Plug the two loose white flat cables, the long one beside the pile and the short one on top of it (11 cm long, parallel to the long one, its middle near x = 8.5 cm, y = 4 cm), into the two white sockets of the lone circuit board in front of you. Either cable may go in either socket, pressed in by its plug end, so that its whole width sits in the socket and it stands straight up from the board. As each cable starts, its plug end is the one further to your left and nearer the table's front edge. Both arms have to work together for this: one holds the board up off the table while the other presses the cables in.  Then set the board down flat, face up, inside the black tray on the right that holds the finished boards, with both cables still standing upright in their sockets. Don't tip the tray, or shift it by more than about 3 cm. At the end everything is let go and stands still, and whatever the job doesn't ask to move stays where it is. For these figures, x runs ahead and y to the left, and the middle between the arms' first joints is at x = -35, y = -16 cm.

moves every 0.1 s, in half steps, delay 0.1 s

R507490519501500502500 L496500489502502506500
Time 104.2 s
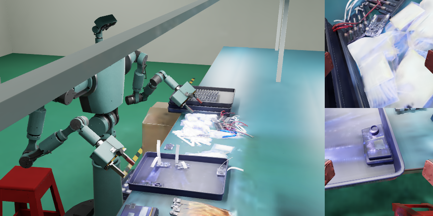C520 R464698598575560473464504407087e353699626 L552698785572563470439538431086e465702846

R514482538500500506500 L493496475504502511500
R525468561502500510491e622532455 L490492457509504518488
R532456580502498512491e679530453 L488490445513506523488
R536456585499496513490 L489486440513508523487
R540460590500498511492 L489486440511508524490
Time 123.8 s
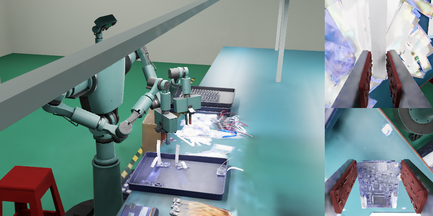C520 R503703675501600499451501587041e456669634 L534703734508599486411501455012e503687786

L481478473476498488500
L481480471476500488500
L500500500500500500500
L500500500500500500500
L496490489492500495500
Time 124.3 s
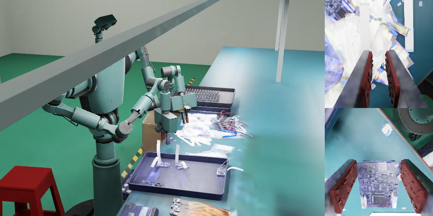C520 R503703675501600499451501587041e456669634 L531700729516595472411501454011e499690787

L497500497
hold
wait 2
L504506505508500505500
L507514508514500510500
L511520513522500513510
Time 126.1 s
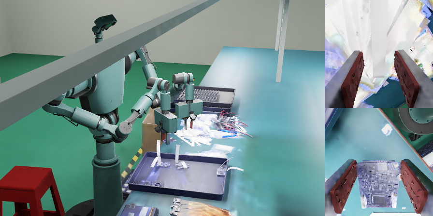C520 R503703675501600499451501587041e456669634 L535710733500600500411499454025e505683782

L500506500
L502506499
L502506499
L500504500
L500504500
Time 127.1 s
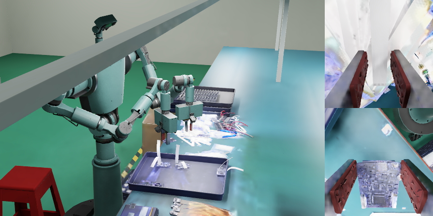C520 R503703675501600499451501587041e456669634 L535713733500600500411499454020e504684783

hold
hold
hold
L500500500500500500490
L500500500500500500490
L500502500500500500495
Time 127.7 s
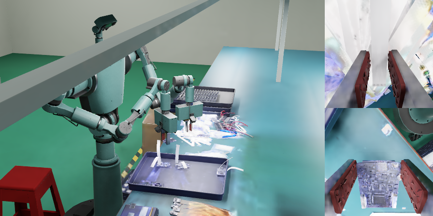C520 R503703675501600499451501587041e456669634 L535713733500600500411500454014e504685783

hold
hold
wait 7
L500488500
L500476500
L500472500
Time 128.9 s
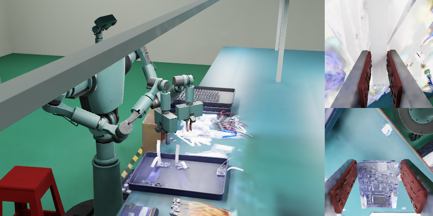C520 R503703675501600499451501587041e456669634 L535712733500600500411500454013e504684783

L500472500
L500484500
L499496498
hold
hold
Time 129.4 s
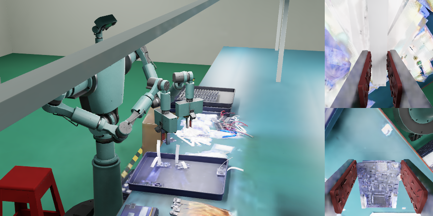C520 R503703675501600499451501587041e456669634 L535708733500600500411500454013e505683781

hold
L499494496497500497500
L495490491492500495500
L490486485485500493500
L486482480481498490500
L484480480481498490500
L484480480479500491500
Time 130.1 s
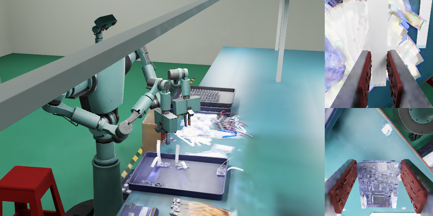C520 R503703675501600499451501587041e456669634 L533704729507599488412500453013e502685782

L485482478479500489500
L485482478481500488500
L484482480481500490500
L484482480479500491500
L483484478479500489500
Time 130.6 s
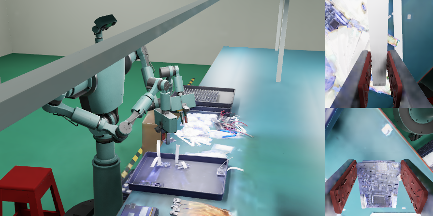C520 R503703675501600499451501587041e456669634 L529698723517593469412500453013e497690784

L483486477481498488500
L483488477481498490500
L483490477479500489500
L483492478476500488500
L484494480476500488500e448532521
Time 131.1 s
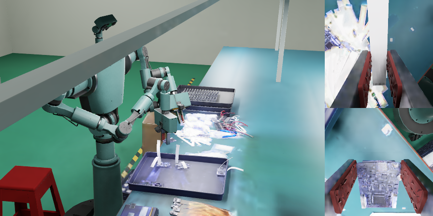C520 R503703675501600499451501587041e456669634 L524694716527583451412501452013e490696789

L484494480479500489500e439532519
L482496479477498489500
L481496477476500488500
L482498479478500487500
L483498478476500488500e412526526
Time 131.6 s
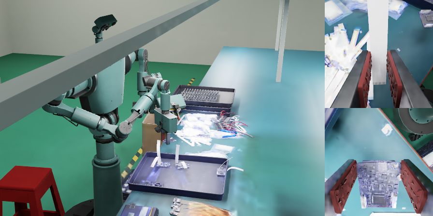C520 R503703675501600499451501587041e456669634 L520692710537565434412501452013e476704798

L481500477476500488500e398522523
L479500478477498489500
L481500477477498489500
L481500477476500488500e414506532
L479500478476500488500e407500526
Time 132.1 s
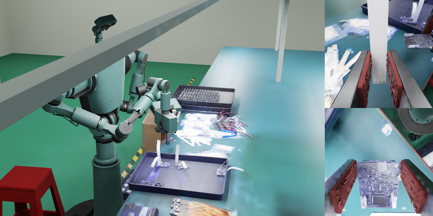C520 R503703675501600499451501587041e456669634 L516690703544543421412501452013e456709807

L480502480477498489500
L481500477478498487500
L481498477476500488500
L480498480476500488500
L483500478478500487500e435484496
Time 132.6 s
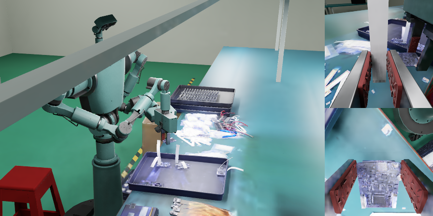C520 R503703675501600499451501587041e456669634 L510689697548517414413500451013e438708813

L485500476477500489500e439482486
L496500465483498494500
L507502455492498495500
L517502449
L526502443
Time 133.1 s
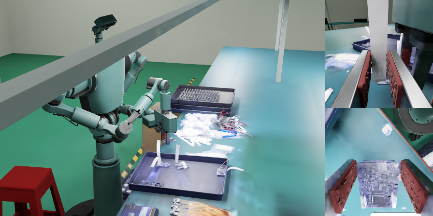C520 R503703675501600499451501587041e456669634 L509690687550501413413500450013e429705807

L524504450
L521508458
L511504479
L503498497
hold
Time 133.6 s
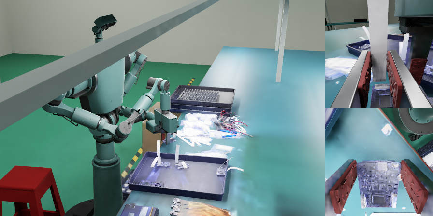C520 R503703675501600499451501587041e456669634 L514691677550501413413500450013e432704796

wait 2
L499502498
L499502496
L500502494
L500502494
L499502496
L499502496
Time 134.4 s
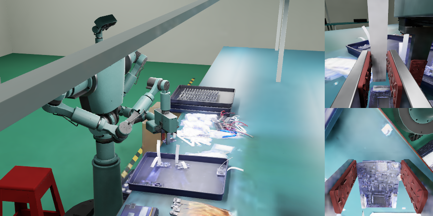C520 R503703675501600499451501587041e456669634 L514691676550501413413500450013e432704796

L499500496
hold
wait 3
L499504498
L499506498
L500504500
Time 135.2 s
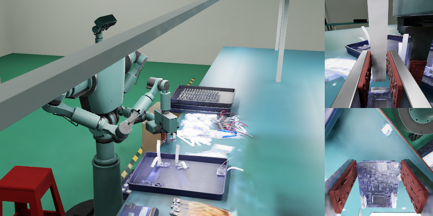C520 R503703675501600499451501587041e456669634 L513692676550500413413500450013e432703795

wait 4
L500502500
L500506500
L499506498
L500504500
L500504500
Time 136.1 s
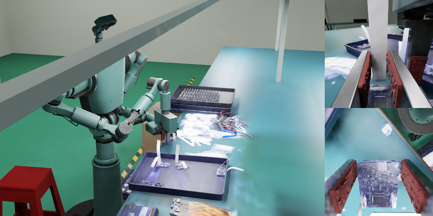C520 R503703675501600499451501587041e456669634 L513693675550500413413500450013e431703795

L500506500
L500506500
L500506500
L498506501
L500506500
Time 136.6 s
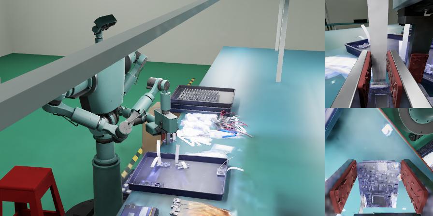C520 R503703675500600499451501587041e456669634 L513694675550500413413500450013e431703795

L500508500
L500508500
hold
hold
hold
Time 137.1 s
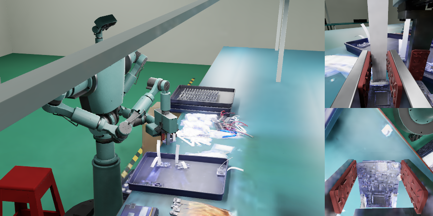C520 R502703675500600499451501587041e455669634 L513695675550500413413500450013e431703795

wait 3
L500500500500500500515
L500500500500500500515
L500500500500502500505
hold
hold
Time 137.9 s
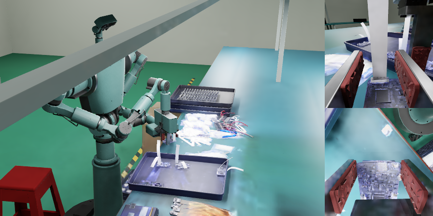C520 R502703675500600499451501587041e455669634 L513696676549501413413501451028e431703795

hold
L495498508
L489496517
L482496539506500504500
L477498560512500508500
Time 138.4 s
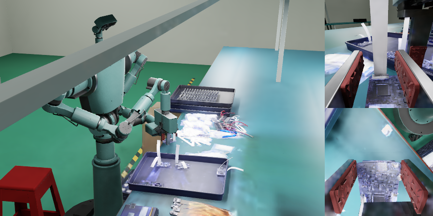C520 R502703675500600499451501587041e455669634 L512695679550502413413500450028e431704798

L483504575524500512500
L490508583533500520500
L501510559538502522500
L508510533541502523500
L514506527539500524500e531494412
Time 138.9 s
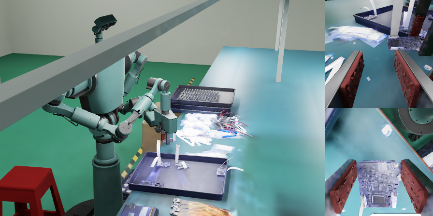C520 R502703675500600499451501587041e455669634 L510698697546539420413500450028e438706804

L518506525538498522500e526482392
L519508523539498524500
L522506524539500524500
L522506526539500524500
L522506526541500523500e556450403
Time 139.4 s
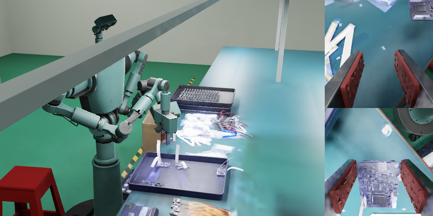C520 R502703675500600499451501587041e455669634 L514701704535572440414499449028e449701781

L522504526540500521500e554444410
L522504524538498522500
L522504524539498524500
L521504527541500523500
L521504527540500521500
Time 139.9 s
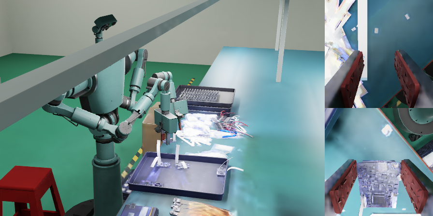C520 R502703675500600499451501587041e455669634 L520704712515595474415499448028e464687760

L522506524538500522500
L518520519528500517500
L516532513519500510500e535494508
L509536507510498503500e521512518
L505534502
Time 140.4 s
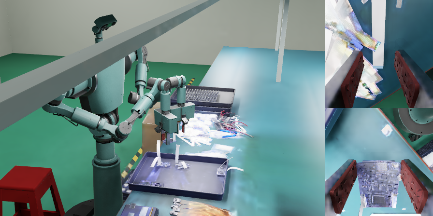C520 R502703675500600499451501587041e455669634 L524711717500600501415500447028e476679755

L501520502
L501504502
hold
hold
L503506497500502500491
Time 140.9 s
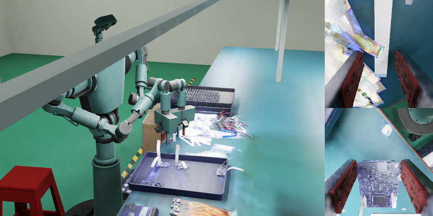C520 R502703675500600499451501587041e455669634 L524713717500600501415500447028e476680756

L503510490500504500491
L503510490500504500500
L502508495
L502506499
L500506500
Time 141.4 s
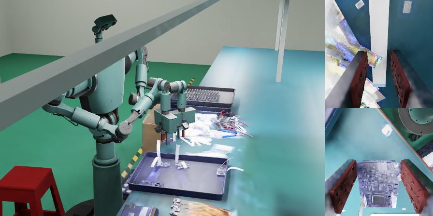C520 R502703675500600499451501587041e455669634 L524715715500600500414500449019e476680757

L500506500
L500504500
hold
L502500499500500500491
L502500499500500500491
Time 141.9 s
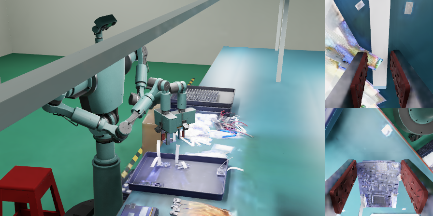C520 R502703675500600499451501587041e455669634 L524716715500600500414500449017e476681757

L501502502500500500495
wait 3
L500500500500500500507
hold
L501490502
L501478502
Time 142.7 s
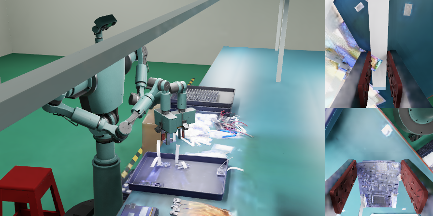C520 R502703675500600499451501587041e455669634 L524716715500600500414500449013e477680757

L500472500
L501470497
L502484499
L500496500e508502505
hold
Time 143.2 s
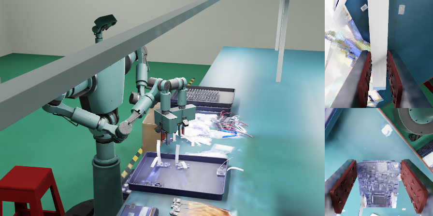C520 R502703675500600499451501587041e455669634 L524711715500600500414500449013e478679755

hold
hold
hold
L499492496495500498500
L496486495492500495500
L492480490484500491500
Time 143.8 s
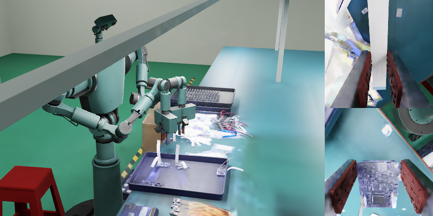C520 R502703675500600499451501587041e455669634 L524710715501600498414500449013e478679756

L491476486479502489500
L489476487481502488500
L489474487481500488500
L489474487479500489500
L489474487479500489500
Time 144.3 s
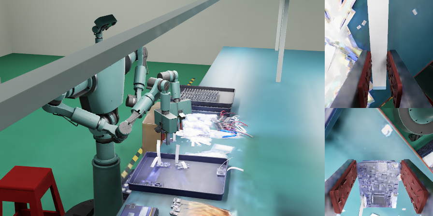C520 R502703675500600499451501587041e455669634 L521702711512597479413500450013e472684758

L489476487479500489500
L490478485479500489500
L487480483481500490500
L486482484481500490500
L488486485478500487500
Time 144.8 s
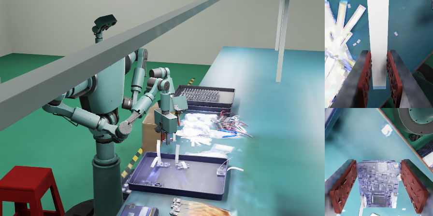C520 R502703675500600499451501587041e455669634 L519696707522589460413499450013e466689762

L488488485476500488500
L487492488476502488500
L490494489475502486500
L489494487475500486500
L487496488476500488500
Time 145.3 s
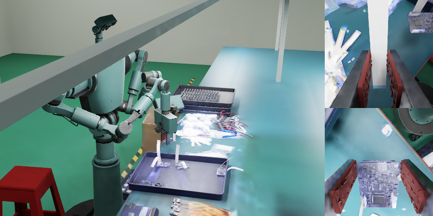C520 R502703675500600499451501587041e455669634 L516692703533574441413500451013e457697773

L487496488476500488500
L487496488475500486500e442520549
L486498486475502486500e435516550
L486500486476500488500
L486500486476500488500
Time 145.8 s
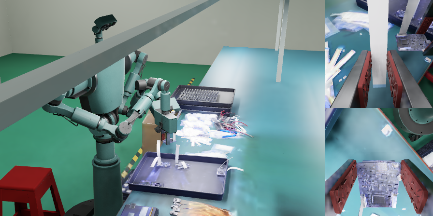C520 R502703675500600499451501587041e455669634 L514690699542552426413500451013e444704787

L484500487476502488500
L484500487476502488500e445500548
L486500486476500488500e443494541
L486500486476500488500
L484500487475500486500
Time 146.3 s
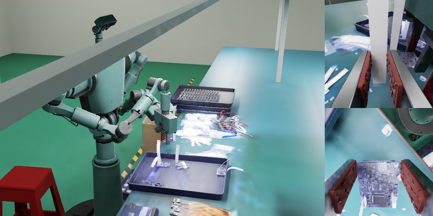C520 R502703675500600499451501587041e455669634 L511688695547527416413500451013e432705801

L487498488475500486500
L489500487476500488500
L494500477479500491500
L496502467484502491500
L504508460492500495500
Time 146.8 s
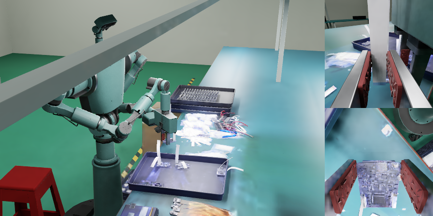C520 R502703675500600499451501587041e455669634 L508688689548503413413500452013e427704807

L513512459e506496459
L511504477
L502500495
hold
hold
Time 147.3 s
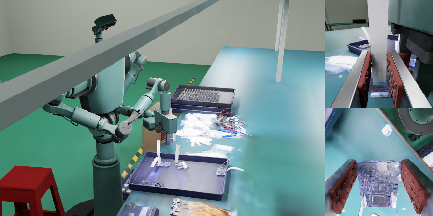C520 R502703675500600499451501587041e455669634 L509690683549500413413500451013e427704802

hold
L500502500
L500504500
L500504500
L498504501
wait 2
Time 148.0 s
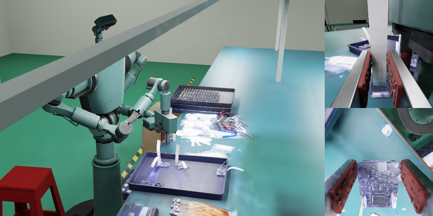C520 R502703675500600499451501587041e455669634 L509690683549500413413500451013e427704802

hold
hold
L500502500
L498504501
L498506501
L500504500
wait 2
